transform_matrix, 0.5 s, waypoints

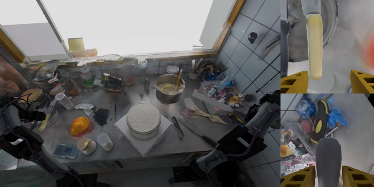R 216 -688 253, 21 -32 -92, -72 59 -37, 28. L 363 633 175, 30 1 -96, 6 -100 1, 47. Camera -75 -54 880, 65 -2 -76, -7 -100 -3
right matrix: -0.660 -0.721 0.210 0.216 -0.744 0.587 -0.320 -0.688 0.107 -0.368 -0.924 0.253; gripper: 0.028
left matrix: 0.953 0.059 0.296 0.363 0.059 -0.998 0.009 0.633 0.296 0.008 -0.955 0.175; gripper: 0.047

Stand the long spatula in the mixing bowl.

right matrix: -0.521 -0.721 0.457 0.373 -0.793 0.210 -0.572 -0.670 0.317 -0.660 -0.681 0.350; gripper: 0.000
left gripper: 0.048
